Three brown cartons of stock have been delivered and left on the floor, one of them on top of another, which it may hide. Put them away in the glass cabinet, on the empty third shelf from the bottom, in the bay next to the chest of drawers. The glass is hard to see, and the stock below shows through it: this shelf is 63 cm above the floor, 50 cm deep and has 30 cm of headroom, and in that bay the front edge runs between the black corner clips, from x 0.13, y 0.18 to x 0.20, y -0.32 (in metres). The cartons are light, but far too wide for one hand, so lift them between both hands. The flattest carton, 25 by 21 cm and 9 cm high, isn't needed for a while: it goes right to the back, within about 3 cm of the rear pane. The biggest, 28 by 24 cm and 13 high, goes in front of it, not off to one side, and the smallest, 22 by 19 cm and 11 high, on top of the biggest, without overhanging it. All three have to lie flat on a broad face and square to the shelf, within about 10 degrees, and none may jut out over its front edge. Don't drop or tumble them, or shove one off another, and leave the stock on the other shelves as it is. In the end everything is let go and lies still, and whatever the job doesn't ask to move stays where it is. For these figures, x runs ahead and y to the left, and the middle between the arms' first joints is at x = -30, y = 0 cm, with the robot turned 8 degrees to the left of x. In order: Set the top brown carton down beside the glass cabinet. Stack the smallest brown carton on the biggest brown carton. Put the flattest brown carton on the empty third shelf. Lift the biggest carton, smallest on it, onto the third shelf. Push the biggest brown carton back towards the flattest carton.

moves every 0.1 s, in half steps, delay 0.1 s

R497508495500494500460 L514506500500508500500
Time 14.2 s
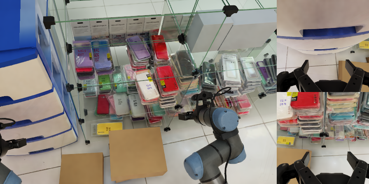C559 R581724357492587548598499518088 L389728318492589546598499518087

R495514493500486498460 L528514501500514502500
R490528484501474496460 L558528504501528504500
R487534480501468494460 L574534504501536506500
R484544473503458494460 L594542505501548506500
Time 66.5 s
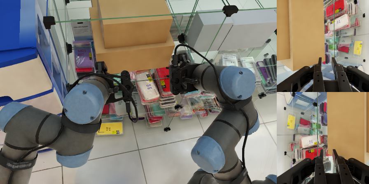C559 R543653362466572560485433573030 L487653351508572569514568428033

R530478430492498499540 L501478423494500499540
R523484447494500499540 L499482443496500499536
R517486460498500500528 L499486455496500499524
R508494479500500500517 L500492476498500500511
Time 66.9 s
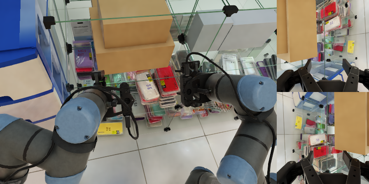C559 R548650350467575557485436575077 L487650338508575566514565425082

R504496490500500500505 L500496490
hold
hold
hold
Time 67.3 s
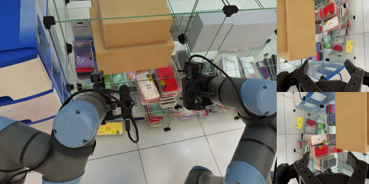C559 R549649348467575557485436575088 L487649336509575566514564425087

hold
hold
hold
hold
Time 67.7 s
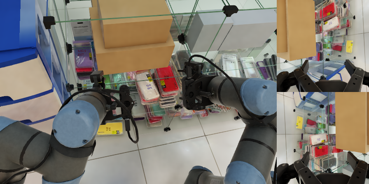C559 R549649348467575557485436575088 L487649336508575566514564425087

hold
hold
hold
hold
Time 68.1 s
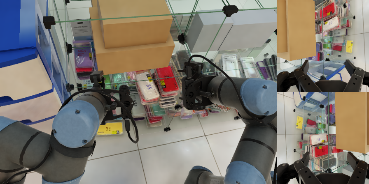C559 R549649348467575557485436575088 L487649336509575566514564425087

hold
hold
hold
hold
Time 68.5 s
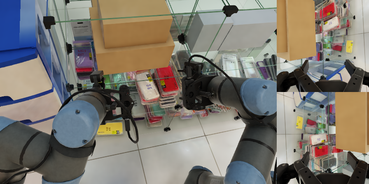C559 R549649348467575557485436575088 L487649336509575566514564425087

done
